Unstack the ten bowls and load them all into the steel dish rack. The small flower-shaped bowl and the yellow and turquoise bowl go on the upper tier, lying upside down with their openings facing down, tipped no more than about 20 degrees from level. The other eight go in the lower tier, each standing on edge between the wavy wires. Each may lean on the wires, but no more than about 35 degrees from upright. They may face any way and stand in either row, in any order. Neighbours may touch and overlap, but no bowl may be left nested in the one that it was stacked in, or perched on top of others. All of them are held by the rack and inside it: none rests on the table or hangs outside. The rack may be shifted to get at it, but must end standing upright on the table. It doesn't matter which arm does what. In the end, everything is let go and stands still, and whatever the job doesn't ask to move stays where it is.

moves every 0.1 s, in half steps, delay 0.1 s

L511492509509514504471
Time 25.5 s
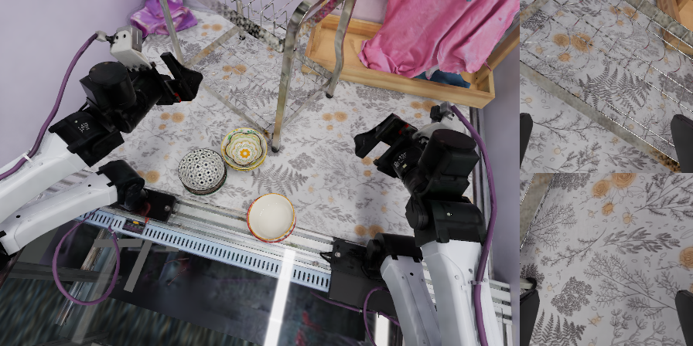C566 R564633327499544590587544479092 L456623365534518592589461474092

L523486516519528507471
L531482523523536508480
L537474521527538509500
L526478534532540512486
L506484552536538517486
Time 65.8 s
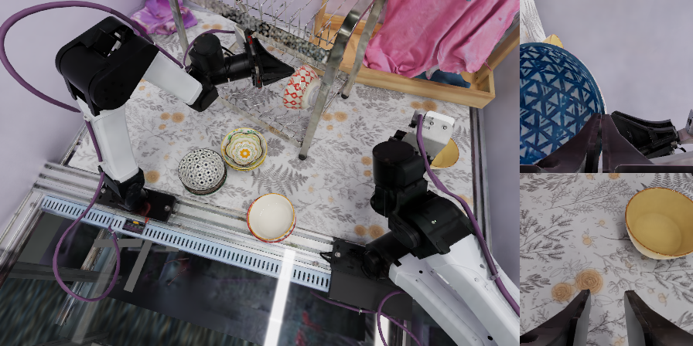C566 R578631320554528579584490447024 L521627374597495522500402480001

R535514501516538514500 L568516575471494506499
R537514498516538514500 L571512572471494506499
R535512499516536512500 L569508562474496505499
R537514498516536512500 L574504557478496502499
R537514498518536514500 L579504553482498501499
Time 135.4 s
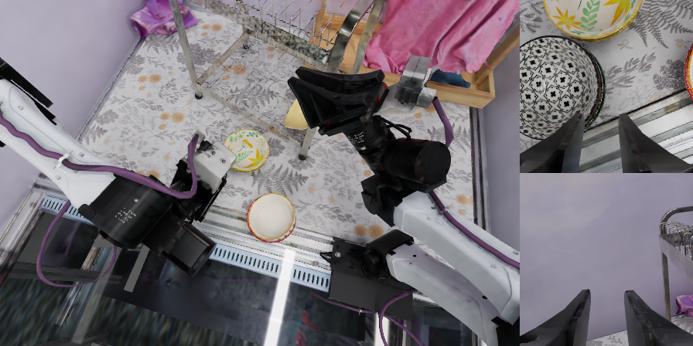C566 R515578323435442549551514585024 L475633302540557572578521441024

L478528504513502511500
L483522505513502509500
L483520507513502509500
L485518506513502511500
L485516506513502511500
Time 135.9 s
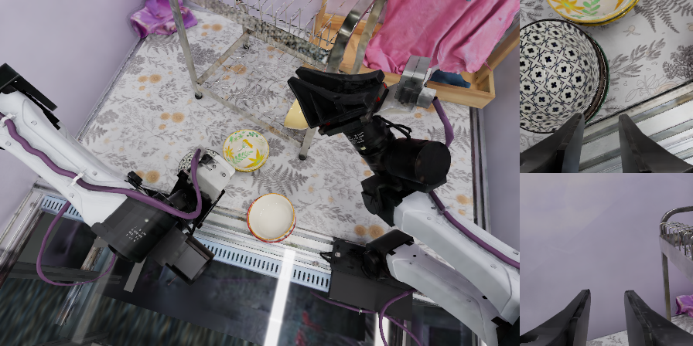C566 R515578323435442549551514585024 L473638301538557573576525441024

L485516506515502510500
L484512511513502509500
L485506512513502509500
L487500514512502507500
L487498514512502507500
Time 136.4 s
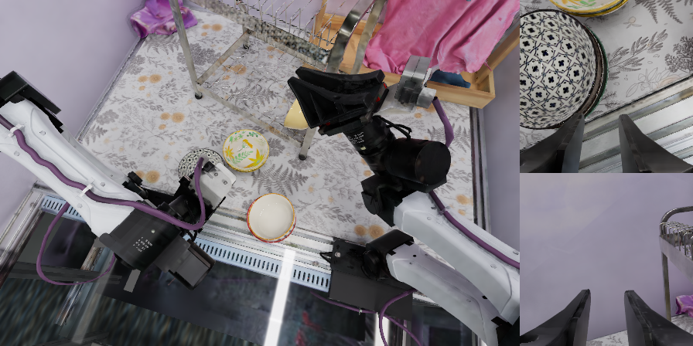C566 R515578323435442549551514585024 L472641300537557573576527440024

L487498514512502507500
L487498514512502507500
L489496513512502505500
L491494513512502505500
L494492510509502504500
L498492509506502500500
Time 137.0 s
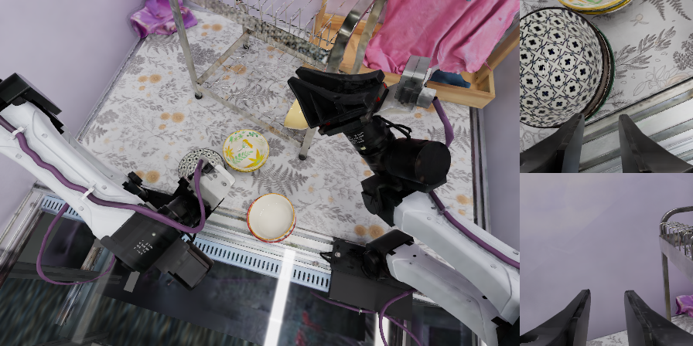C566 R515578323435442549551514585024 L471642300536556575575531441024

L502494506
L503496503
L502496501
hold
hold
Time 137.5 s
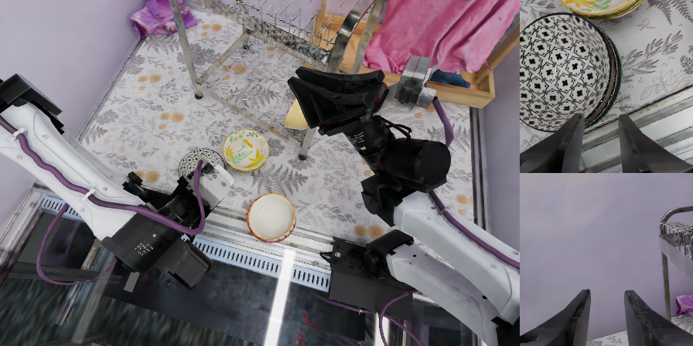C566 R515578323435442549551514585024 L471641301536554576574533441024

hold
L518508505499504498500
L537516513499508498500
L544522525500506500500
L546524533
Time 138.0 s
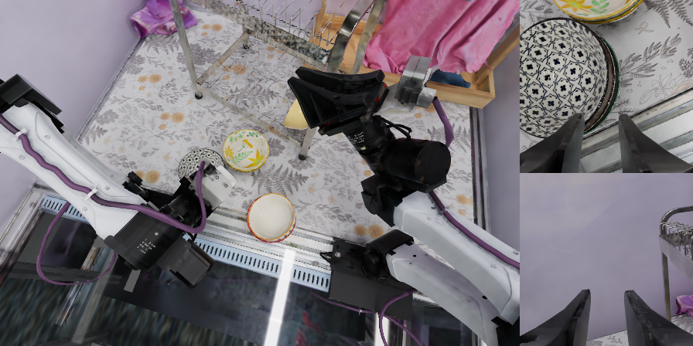C566 R515578323435442549551514585024 L472643303537553576573534441024

L537526538501500502500
L527528536501498502500
L520522528
L518514514
L518506503
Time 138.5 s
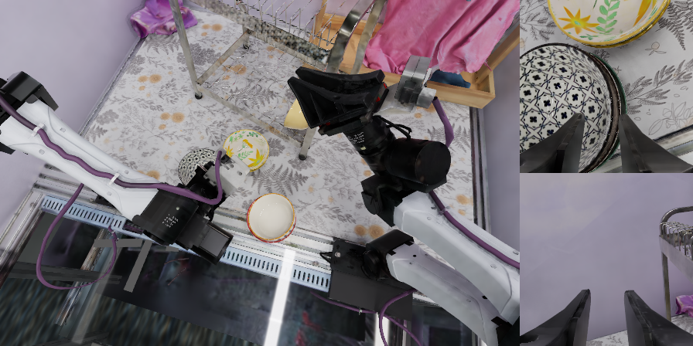C566 R515578323435442549551514585024 L475648310533553578573537443024

L516500500
L513498501
L516506504
L518514505
L512520507
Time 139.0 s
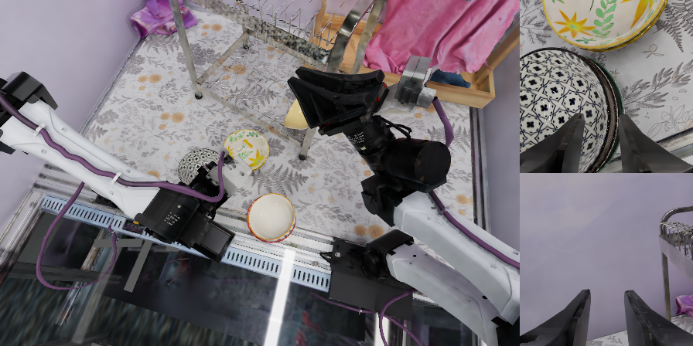C566 R515578323435442549551514585024 L476649311534553578573537442024

L510520506
L505518505
L504516505
L502516506
L500516506500500500500
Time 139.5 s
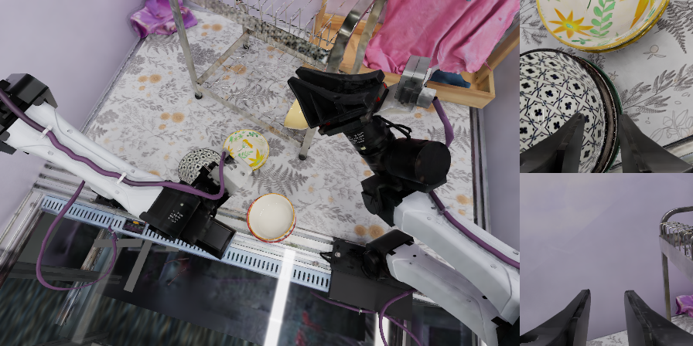C566 R515577323435442549551514585024 L476652312534553578573538442024

L503510503
L506506500
L506502500
L506502500
L504502501
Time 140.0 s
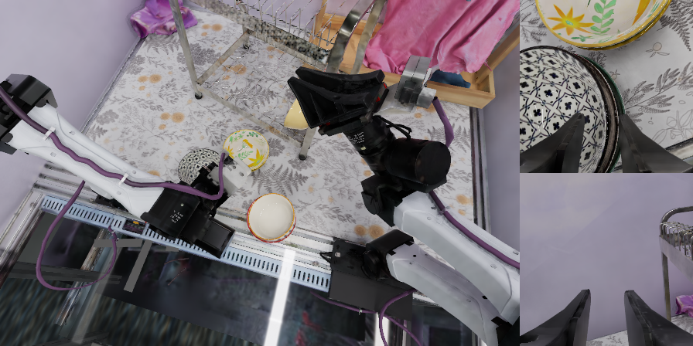C566 R515577323435442549551514585024 L475653313534553578572538442024

L504502501
L504502501
L502502501
hold
L503502497
L505504495
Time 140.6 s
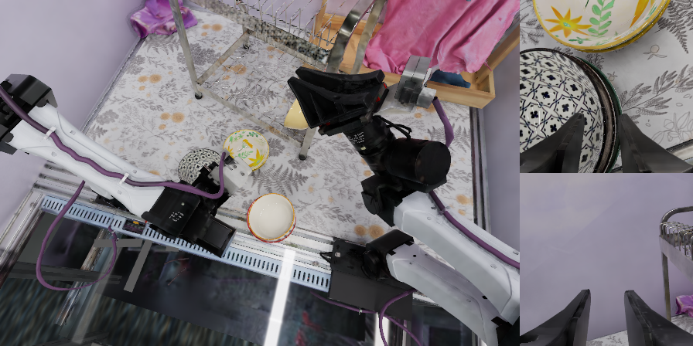C566 R515577323435442549551514585024 L476654313534553577573537442024

L505504495
L505502495
L505500495499500498476
L505498495499500498476
L505498495499500498485
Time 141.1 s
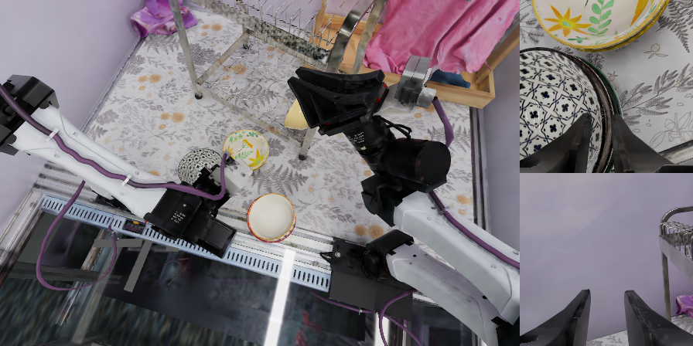C566 R515577323435442549551514585024 L476654313534553578573538442009

L505498495
L505498495
L505498495
L503498497
L503498497
L503498497
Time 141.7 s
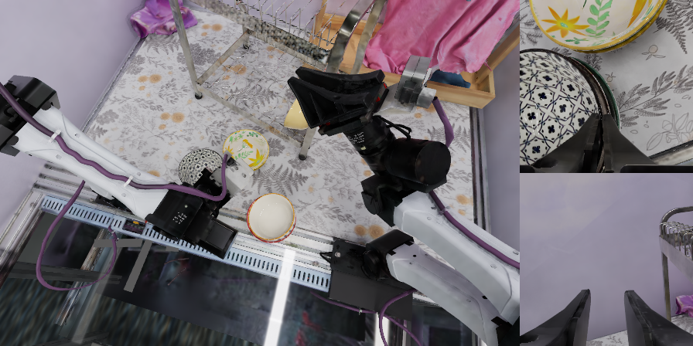C566 R515577323435442549551514585024 L477654313534553578573538443003

L503498497
L499492498
L496486501501500502497
L493474504501500504497
L489462505502500508497
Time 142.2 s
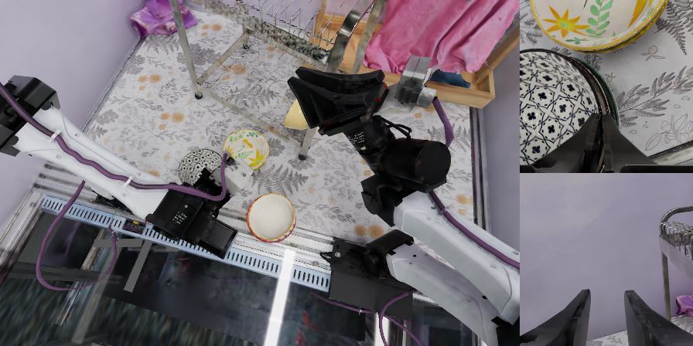C566 R515577323435442549551514585024 L477654313534553578573537443003

L493442504501502504497
L499426502498502501497
L497440503
L493460506
L484484511505502509497
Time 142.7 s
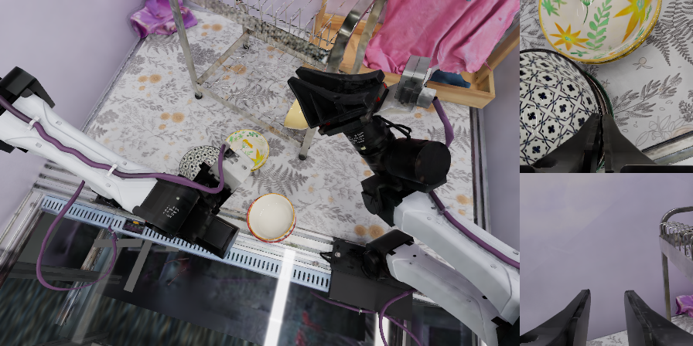C566 R515577323435442549551514585024 L479645311536553577575532442003

L482492511505502511497
L484494511505502509497
L488494509503502510497
L490494509502502508497
L491494506502502506497
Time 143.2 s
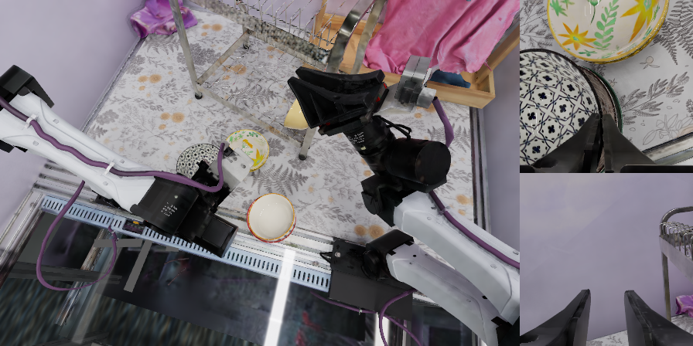C566 R515577323435442549551514585024 L478644312535553577574535443003

L494496502
hold
hold
hold
hold
